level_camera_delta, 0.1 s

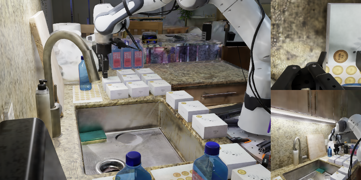R -153 399 1422, 0 100 -1, 22 -1 -98, 40. Camera 459, 0 32 95, 100 0 0

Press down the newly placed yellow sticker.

R502486499500500500499
